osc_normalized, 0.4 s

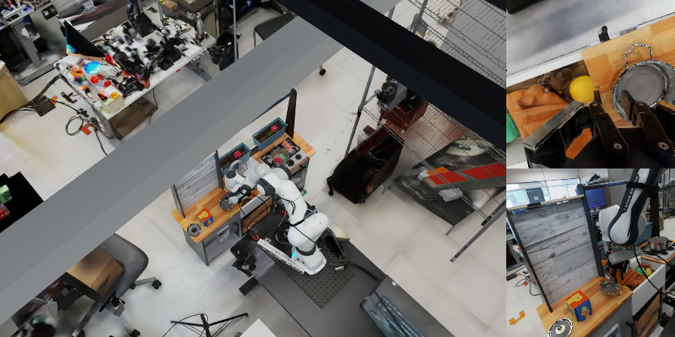R 606 58 216, -3 -1 -100, 33 94 -2, 33. Camera -612 942 3153, 39 -34 -86, -64 -76 1

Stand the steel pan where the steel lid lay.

[-0.001, 0.003, -0.001, -0.006, 0.003, -0.005, 0.24]
